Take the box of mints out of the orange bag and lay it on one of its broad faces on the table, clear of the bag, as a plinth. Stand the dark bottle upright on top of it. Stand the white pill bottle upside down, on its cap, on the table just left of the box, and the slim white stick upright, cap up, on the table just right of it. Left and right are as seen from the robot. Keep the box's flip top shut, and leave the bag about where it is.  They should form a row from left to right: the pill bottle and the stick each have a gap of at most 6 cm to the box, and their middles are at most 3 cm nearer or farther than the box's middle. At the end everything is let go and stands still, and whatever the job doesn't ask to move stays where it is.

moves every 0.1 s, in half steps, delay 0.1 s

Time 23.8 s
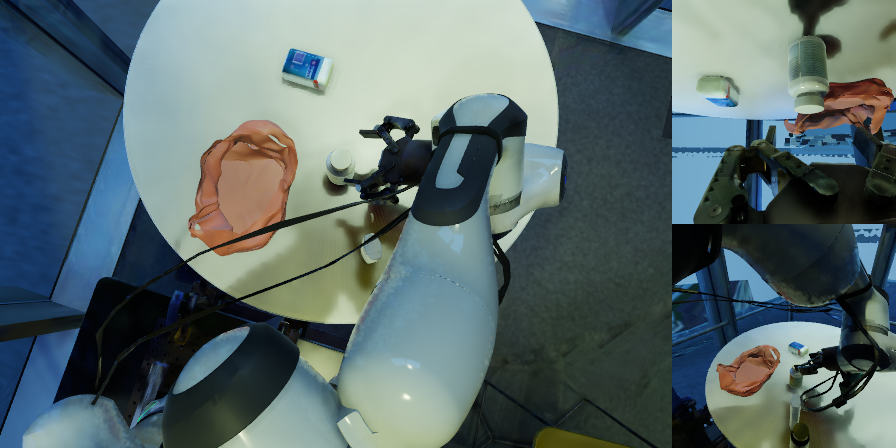C582 R500702309421556524470498405088e489596219

R463568513
R473576510502504496500
R484580508504504495500
R490578506504504495500
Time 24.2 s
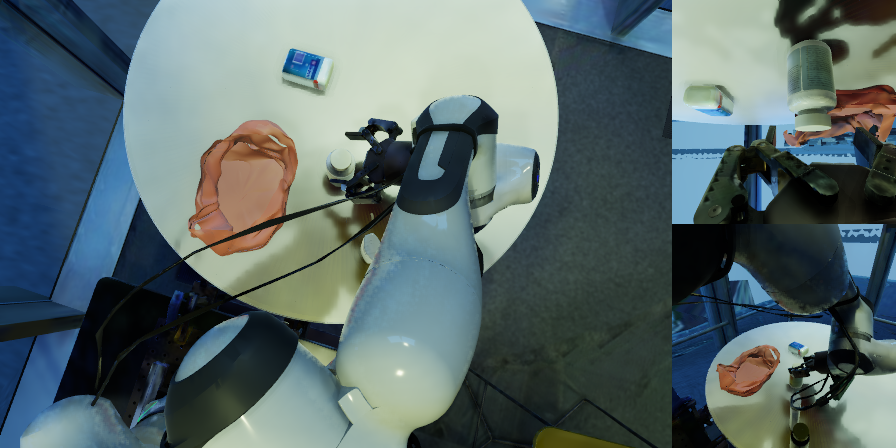C582 R496712311421556524470498405088e490599221

R494570506
R497562507
R499550506
R501540506
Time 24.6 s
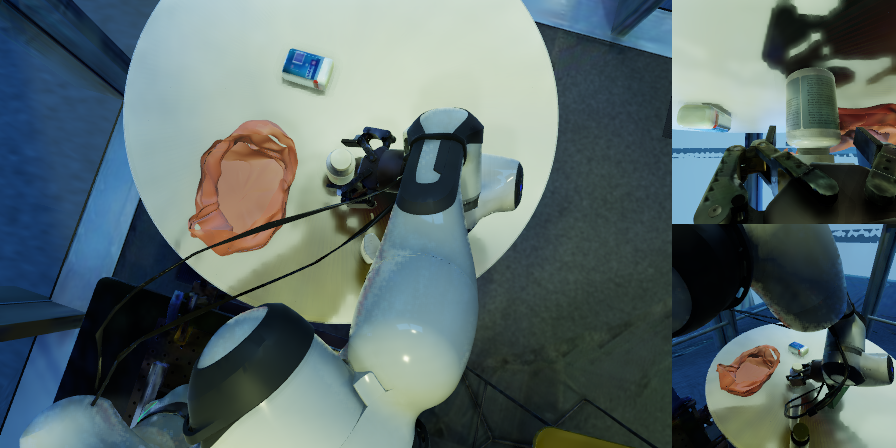C582 R494720310421556525469498405088e492602222

R504530507
R507524507
R508516509
R508514509
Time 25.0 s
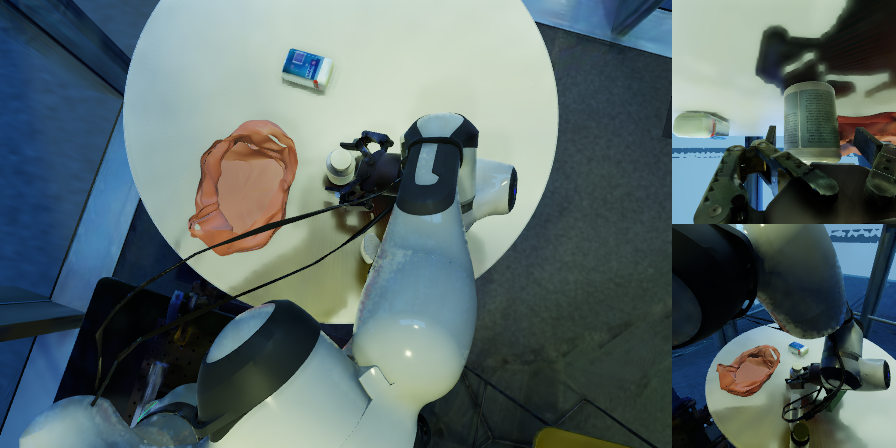C582 R494722310421556525469498405088e492604223

R508512509
R508512509
R508512509502500496460
R504510507502500496460
R503508505501500497460
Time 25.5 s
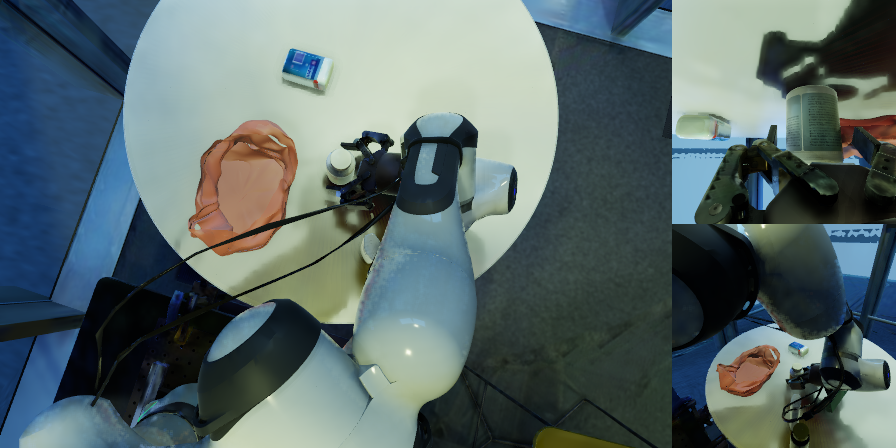C582 R495723311422557526468500405071e492604223

R501504502499500498463
R500500500500500500472
R500498500500500500482
R499498498500500500482
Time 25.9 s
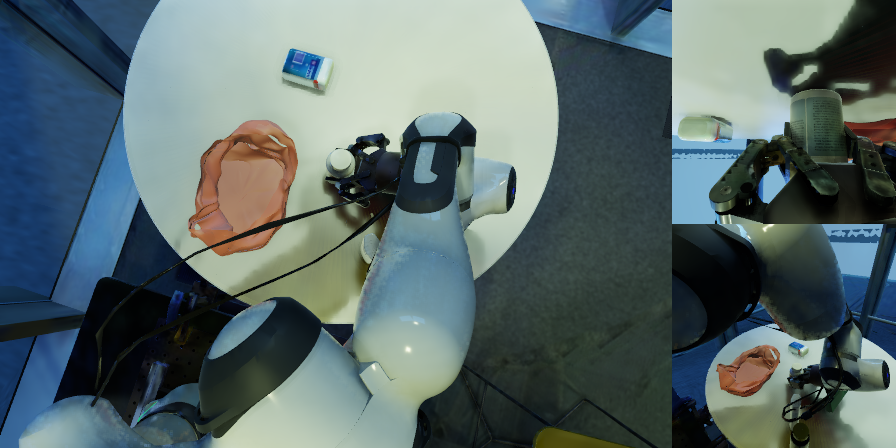C582 R495723312422557526468500405056e492604223

R499498498500500500482
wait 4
R499492498
R499486498
R499468498
R499448498
R501428497
R499414494
R495418489
R491426485496500505490
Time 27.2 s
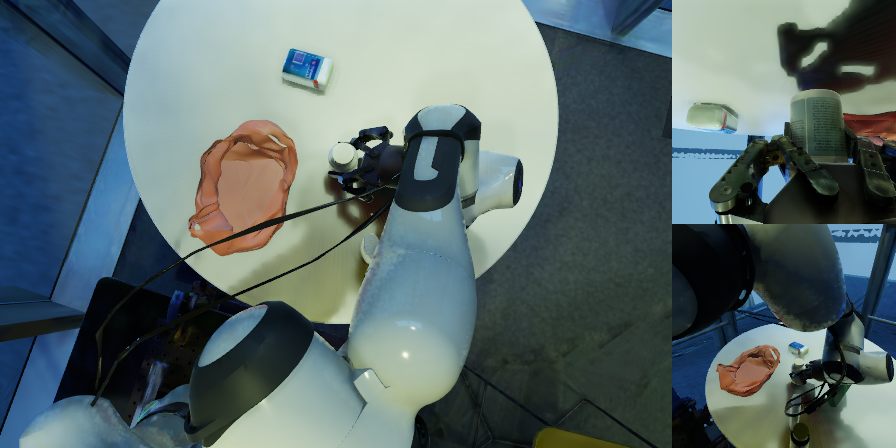C582 R497715314424559527469503405056e491601222

R484448482494500506490
R481464481494502506490
R481474481494502506490
R482478483494502506490
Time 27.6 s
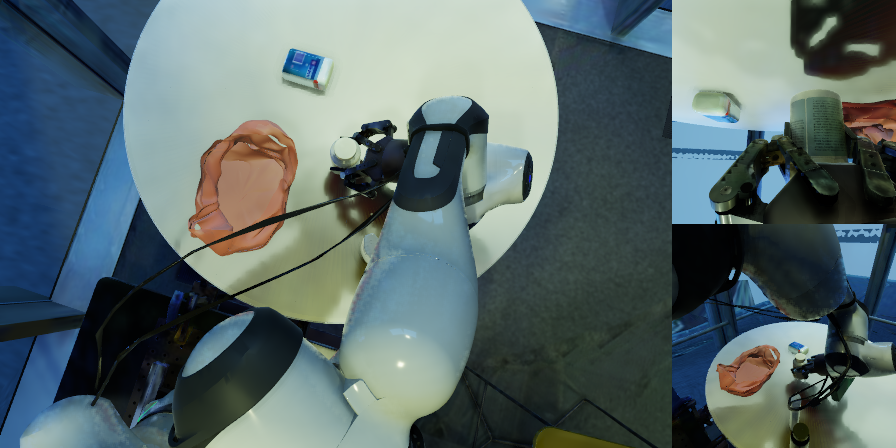C582 R497713313423559526469503405056e489599221

R483478484494502506490
R486476485494502506490
R487478487496502505490
R492482491
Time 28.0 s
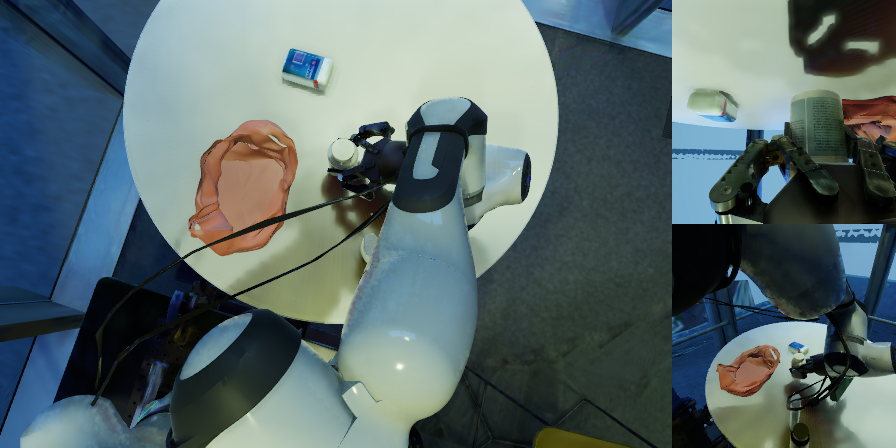C582 R496711312422558525469500405056e489598221

R494488494
R497494499
hold
R500502504
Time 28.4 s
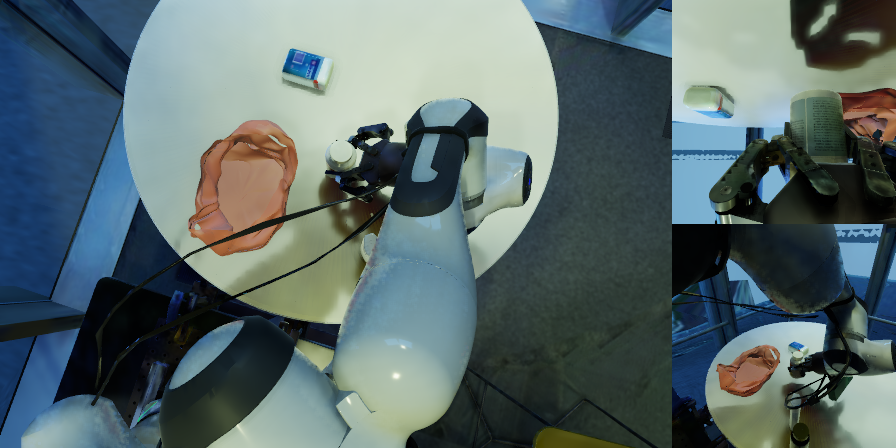C582 R495709311422558525469499405056e488596220

R500504504
R502504503
R502504503
R502504503
R502504503
R502504503
R502504503
R502504503
R502504503
R502504503
R502504503
R502504503
R502502503
R503502505
R505500504
R504500502
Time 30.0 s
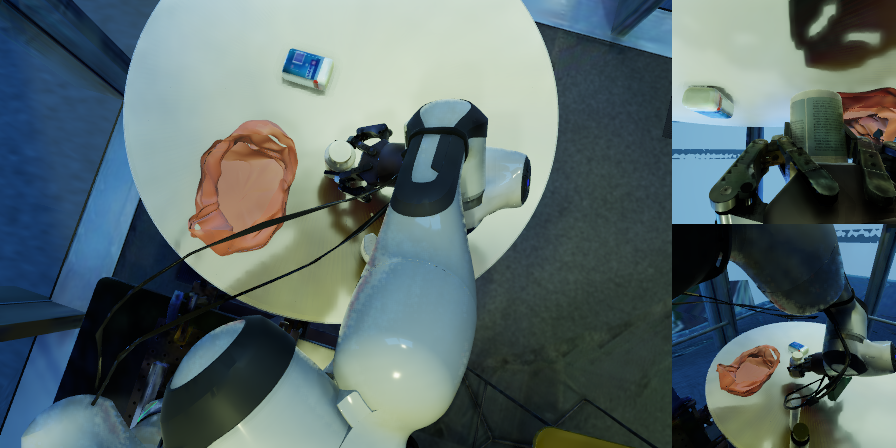C582 R495710311422557526468499405056e488596220

R502500503
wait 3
R500502500500500496490
R501504502497500492490
R506508506493502481490
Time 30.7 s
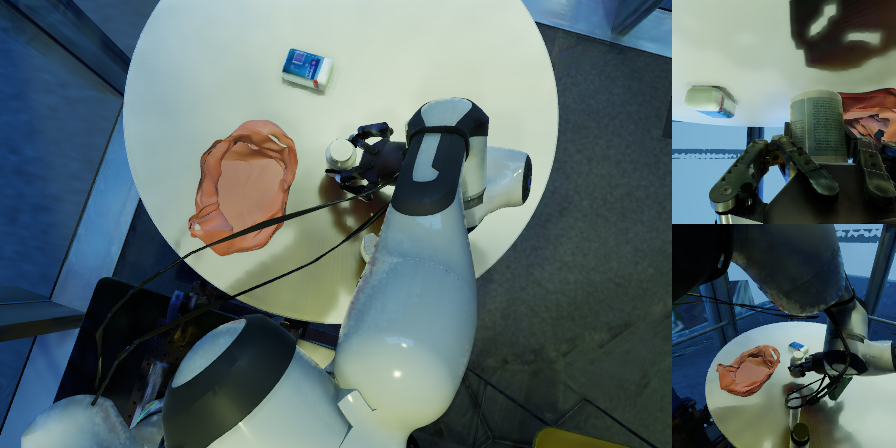C582 R495710312422557526468500405056e488596221

R510510508490504469490
R511512507483504457490
R511510498477504448490
R511506491472506444490
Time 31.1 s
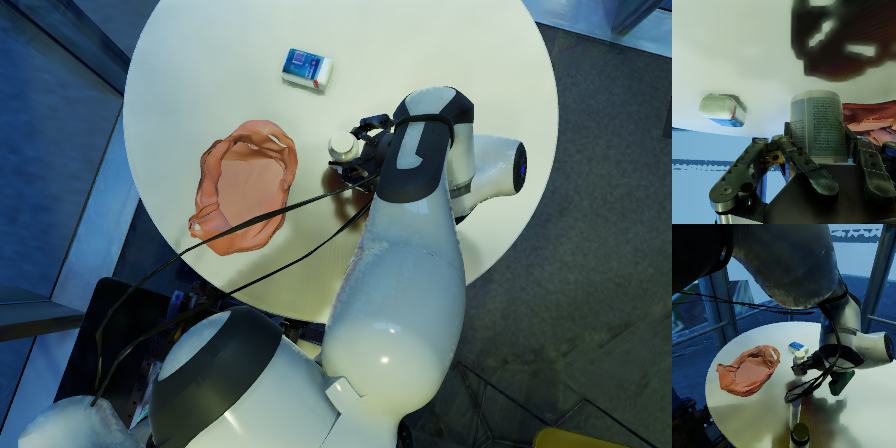C582 R498713318434571525466502406056e483593224

R510504486473506441490
R514504484472508440490
R516504481472508440490
R517504482473510441490
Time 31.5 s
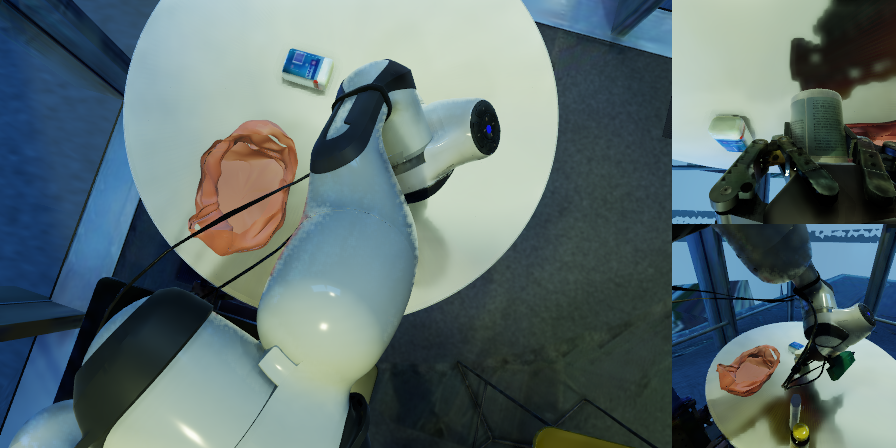C582 R499715320454587519465502406056e475588228

R520502483473510441490
R521502485474510443490
R522502486474510443490
R521500489476510442490
